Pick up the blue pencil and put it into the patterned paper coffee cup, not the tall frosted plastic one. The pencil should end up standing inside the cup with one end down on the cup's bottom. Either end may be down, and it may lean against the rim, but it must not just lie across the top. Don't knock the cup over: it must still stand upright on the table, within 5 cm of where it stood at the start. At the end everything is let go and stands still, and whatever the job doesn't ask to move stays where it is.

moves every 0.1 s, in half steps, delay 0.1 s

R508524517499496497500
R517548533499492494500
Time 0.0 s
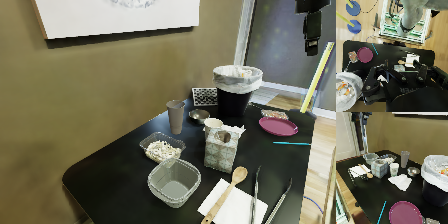C528 R604529379519597484444497417089e668455300

R520554539499492494500
R525568550499490494491
R527574556499488494491
R529580562500486493494
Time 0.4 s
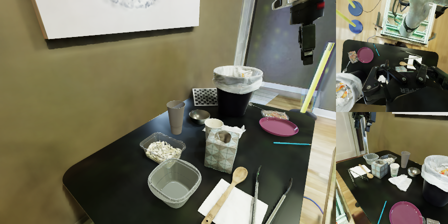C528 R606536383522596483447498415083e666453303

R525562550499488494500
R522564550499488494491
R522568553500486493491
R524576559500486493493
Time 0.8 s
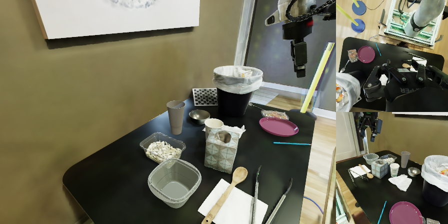C528 R608546390526595484452498413074e661451309

R521562548500488493500
R520566549497488493490
R521570552498488492490
R524580559500486493493
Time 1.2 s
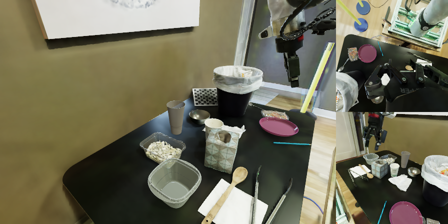C528 R610556396529594484456499410064e656449315

R521566548499488494500
R521570548499488494492
R523572549500486493492
R524580554500486493495
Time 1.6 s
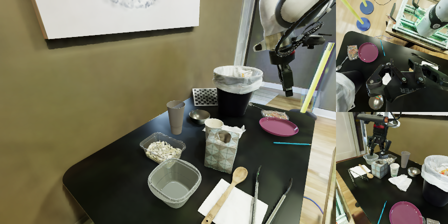C528 R612567401533593485461499408055e649448323

R521564545500488493500
R522570543497488493495
R522572546498486492495
R524580554500486493495
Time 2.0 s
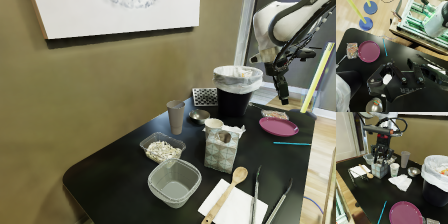C528 R615579406537592486466500406047e641449332

R521564548500488493500
R523568549500488493500
R525570550500486493500
R527580554500486493500
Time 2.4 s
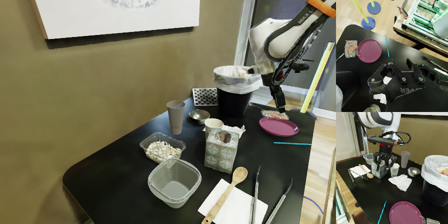C528 R617589410540591488470500404047e635450339

R522564546500488493500
R526570544498488492500
R529574543498486492500
R531578544498486492500
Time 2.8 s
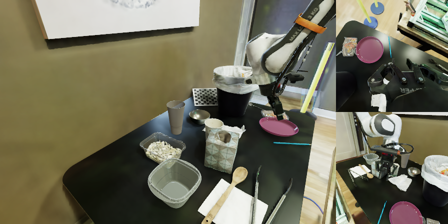C528 R620599413543590489475500403047e629453347

R528566540500488493500
R530560534499488494500
R528550530501490496500
R527544528501490496500
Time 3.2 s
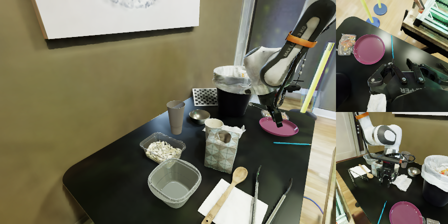C528 R624611416547588490480499402047e622458356

R524536525502492497500
R521530523502492497500
R518524524502494497500
R516520523502494497500
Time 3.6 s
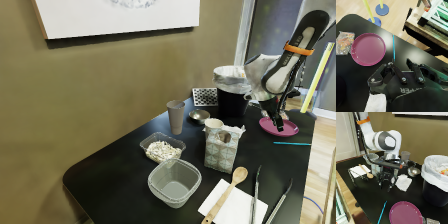C528 R626616416548587491484499401047e620461360

R513518523504496498500
R515518522504496498500
R515516522
R513512520
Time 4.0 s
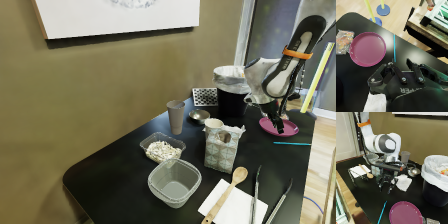C528 R627618417549587491485498401047e618463361

R510508521
R508502520
R506500520
R506498520
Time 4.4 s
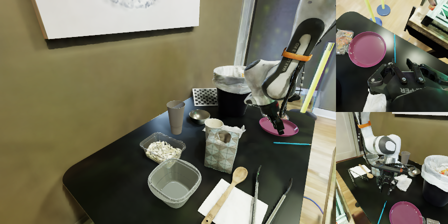C528 R628620417549586491486498401047e618463362

R507498519
R506500516
R505500511
R502502504
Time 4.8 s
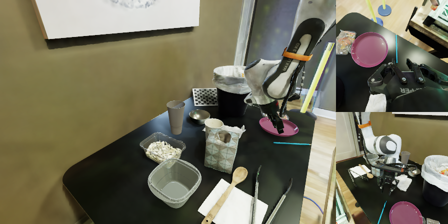C528 R629619419550587493486500401047e618464363

hold
hold
hold
hold
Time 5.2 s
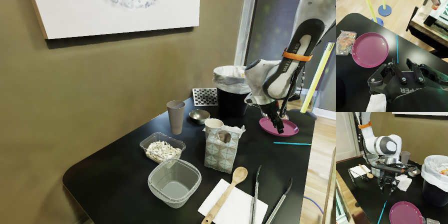C528 R629620419550587493486500401047e618464363

hold
R508526498500498500481
R518552498500498500481
R527570496498500499484
R528562494498502499495
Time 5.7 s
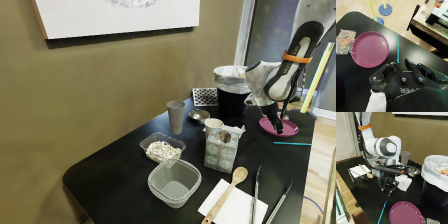C528 R630623419549587494487501401031e617465365

R527556499
R524546504
R521540504
R519534503
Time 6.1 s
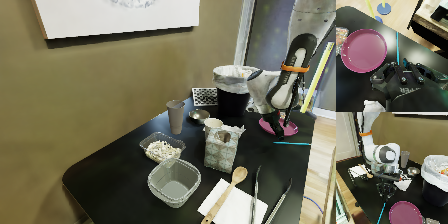C528 R633631418550587493486500401028e614471370

R518528502
R515524503
R512520503
R512518503
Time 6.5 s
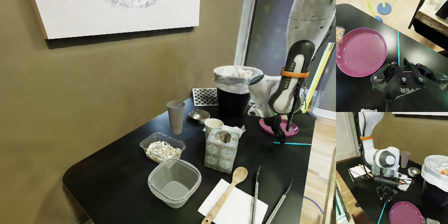C528 R636636418550586493486500401028e612474373

R512518503
R511516502
R508510503
R505506503
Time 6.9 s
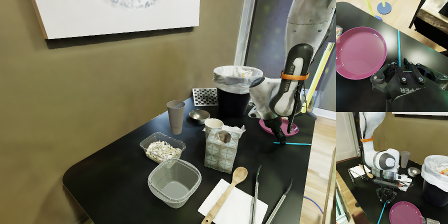C528 R637638418550586493486500401028e612476375

R505502503
R505500503
R503498502
hold
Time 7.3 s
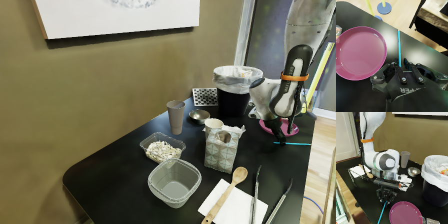C528 R637639418550586493486500401028e611476375

hold
hold
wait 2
R500500500500500500472
R500498500500500500472
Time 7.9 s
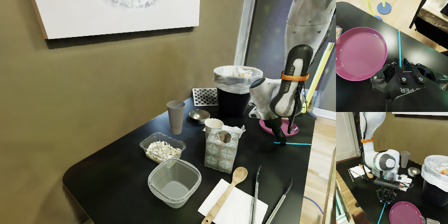C528 R637638418550586493486500401026e612476375

R500498500500500500475
R500498500500500500486
R497474501499500504494
R496448499500500507494
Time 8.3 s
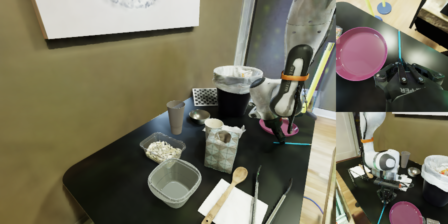C528 R637638419550586493486500401007e613475374

R484404502503500521494
R474366495502498533494
R458340487501498542494
R442330479501498549494
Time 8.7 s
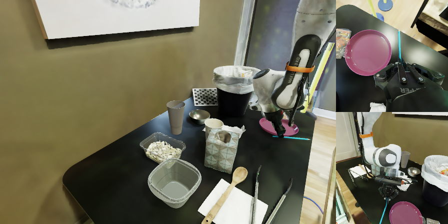C528 R636629423543590496486502401007e618469370

R452372471499498538494
R441382466499498538494
R428388464499498538494
R404388470499498542494
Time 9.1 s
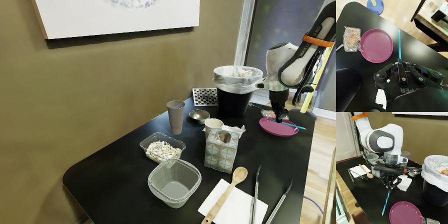C528 R628610424524597500485503401007e632456354

R394382475499496545494
R382386479500494548494
R376392481500494548494
R380412478500494543494
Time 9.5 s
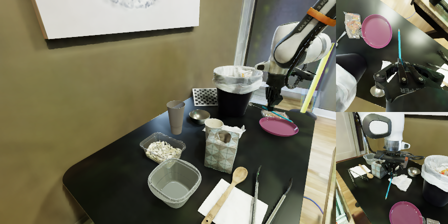C528 R613594426503600502483503401007e638451342

R387430478499494538494
R393444480498494535494
R422464480497494527494
R421468486498492525494
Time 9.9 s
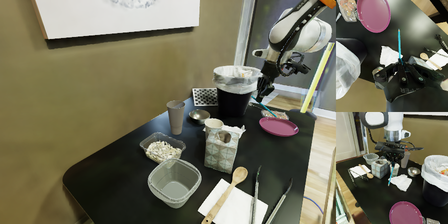C528 R597583426484599505483502401007e640449334

R413468490498494528494
R400464496499494531494
R417470495501494524494
R415472499502494526494
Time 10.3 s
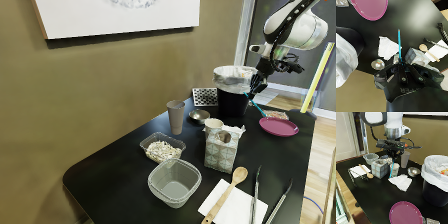C528 R588579426474596505483501401007e640449333

R408476502503494528494
R397474504503494531494
R416482504502494526494
R413490508503494524494
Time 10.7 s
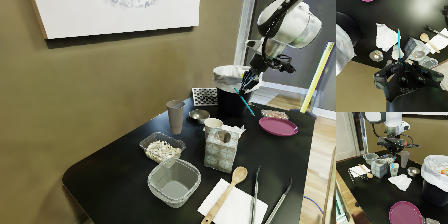C528 R577575426462592507484500401007e639449333

R407494510504494527494
R400496510503496528494
R412498509503496524494
R420502509504496519494
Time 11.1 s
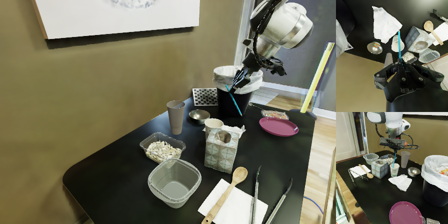C528 R564573427450586508484499401007e636449336

R428504508505494518494
R431502507505494518494
R436504506503496517494
R445502504503496514494
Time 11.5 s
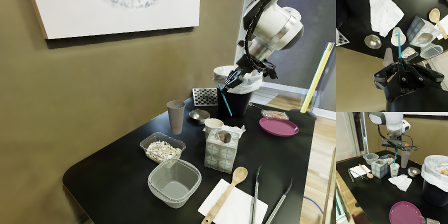C528 R558573428444583509484499401007e633450338

R450502503504496512494
R454502501502496511494
R455502499502496511494
R455502499502496511494
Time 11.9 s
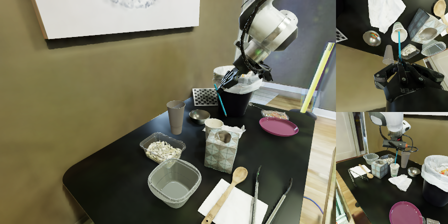C528 R553573429441580509484500401007e631451340

R455502499502496511494
R461502498502494511494
R467500495502494508494
R472500496502494508494
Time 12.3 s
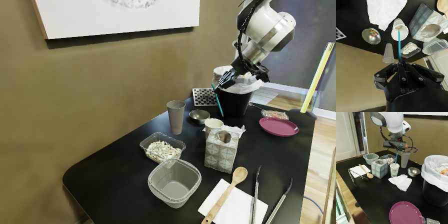C528 R551573430439579510484500401007e629451341

R474498492500496507494
R474498492500496507494
R474498492501496506494
R477500492501496506494
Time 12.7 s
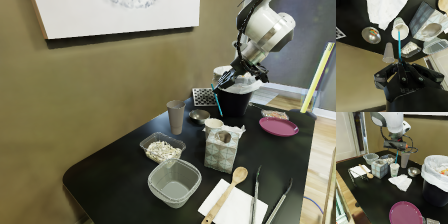C528 R550573430438578510484500401007e629452341

R484500495
R492502497
hold
hold
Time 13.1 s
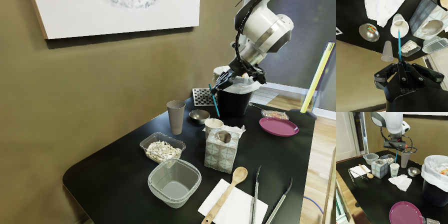C528 R548573429437577509486500401007e628452342

hold
hold
R484514495
R468530491
R471560490
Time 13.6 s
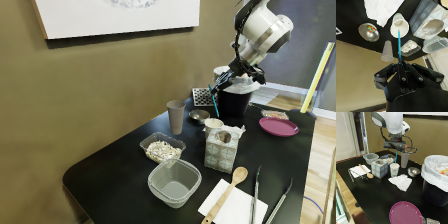C528 R546574429436576509486500401007e627452343

R482584495
R496588502
R506596509502500494494
R507592512
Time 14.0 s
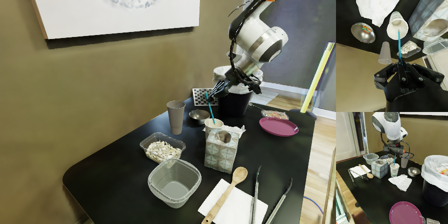C528 R544585426435576508486499401007e621455347

R505584511
R505560511
R503550509
R502540508
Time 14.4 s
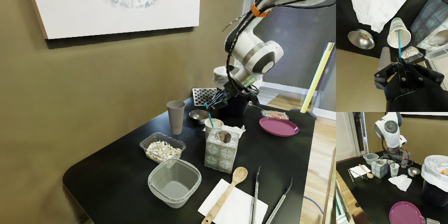C528 R544596427436577508487499401007e615459353

R503536507
R502532504
R502530504
R502526504
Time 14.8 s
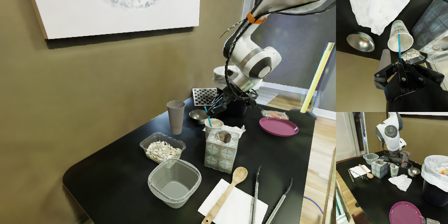C528 R544600427436577509486500401007e613462355

R503524502
R503522502
R502522501
R502516501
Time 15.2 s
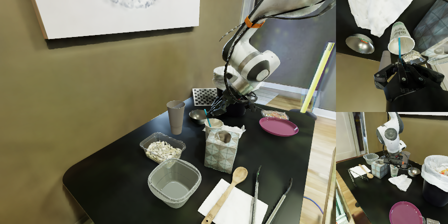C528 R544603428436577509486500401007e611463357

R503510499
R503506499
hold
hold
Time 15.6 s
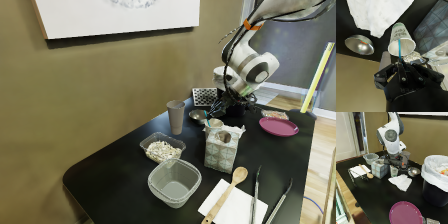C528 R544605428437577509486500401007e611464358

hold
hold
hold
hold
hold
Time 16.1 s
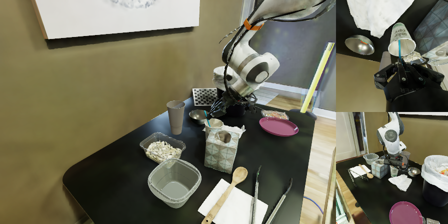C528 R545605428436577509486500401007e611464358

hold
hold
R503500499500500500524
R503500499500500500524
R508488498500500500537
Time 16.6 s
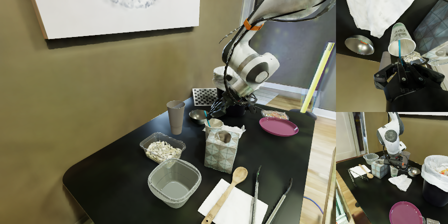C528 R544605428436577509486500401013e611464358

R512478496500500500526
R530442494500500500540
R547408490500500500534
R563374484498500499540
